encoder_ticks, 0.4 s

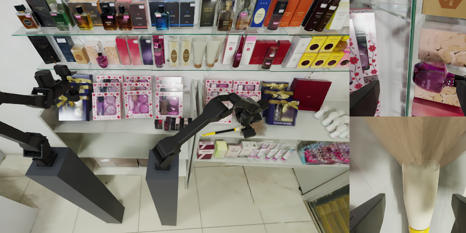R joints -58 154 114 -37 -8 21, 304 -703 32, 23 -12 -97, -96 -21 -21, 53. L joints -4 77 26 36 7 -94, 390 210 303, 95 -19 -26, 27 5 96, 60. Camera -341 -323 906, 63 2 -78, 3 -100 0
1387,3800,3349,1622,1959,2290,53,2000,2919,2344,2456,2125,976,60

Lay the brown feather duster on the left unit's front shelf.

1391,3837,3373,1635,1963,2294,54,2000,2919,2344,2456,2125,976,61
